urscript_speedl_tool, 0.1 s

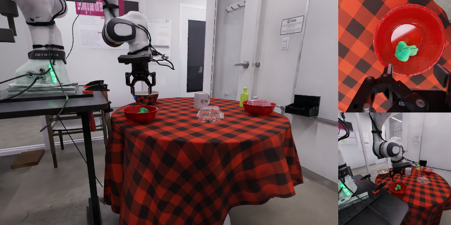R -130 130 864, 1 100 1, -98 1 18, 75. Camera 248, 0 24 97, 100 0 0

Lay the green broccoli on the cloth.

speedl(in_tool([0.016, -0.011, 0.125, -0.01, 0.01, -0.42]), a=5)
rq_move(40)
